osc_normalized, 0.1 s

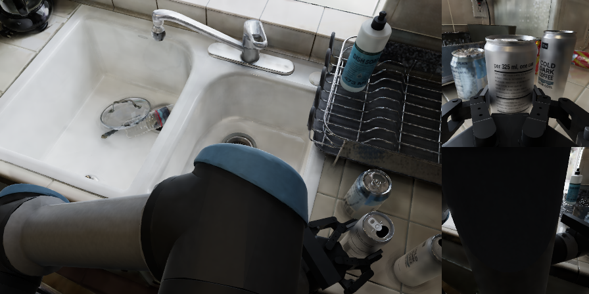R 357 -522 82, 71 -68 -18, -69 -72 0, 53. Camera 65 -348 758, 49 18 -85, 34 -94 0

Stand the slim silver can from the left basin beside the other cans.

[0.000, 0.000, 0.000, 0.000, 0.000, 0.000, -1.00]
